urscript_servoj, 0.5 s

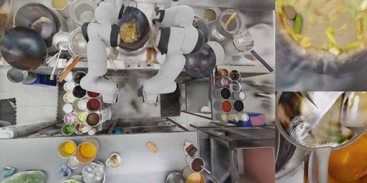R joints 0 21 -7 -114 4 138 36, 612 -303 239, 5 0 -100, -2 -100 0, 11. L joints -11 50 2 -78 7 138 149, 761 113 164, 19 9 -98, -86 49 -12, 25. Camera -89 -3 1053, 7 -8 -99, 0 -100 8
servoj([0.0017, 0.3597, -0.1279, -1.9972, 0.0728, 2.4032, 0.6363]) # right
rq_move(220) # right
servoj([-0.1966, 0.8782, 0.0383, -1.3663, 0.1273, 2.4101, 2.5952]) # left
rq_move(174) # left

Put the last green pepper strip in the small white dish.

rq_move(255) # right
servoj([-0.2336, 0.9921, -0.0545, -1.2539, 0.1087, 2.4498, 2.6675]) # left
rq_move(172) # left
